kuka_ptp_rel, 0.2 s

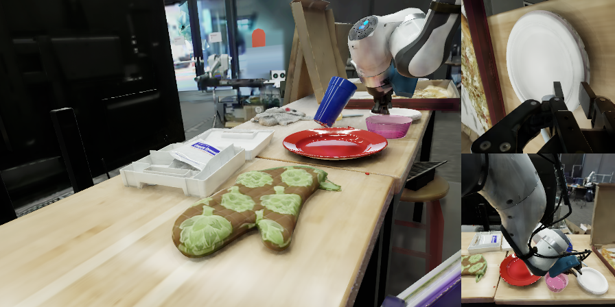R joints -30 3 2 -139 -84 149 30, 468 -314 51, 18 -67 -72, -19 69 -70, 24. Camera -78 585 270, 82 -47 -32, -52 -85 -9

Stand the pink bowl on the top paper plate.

PTP_REL {A1 0.14, A2 -3.14, A3 -0.26, A4 -0.42, A5 11.80, A6 0.26, A7 -11.60}
GRIP(24.4)
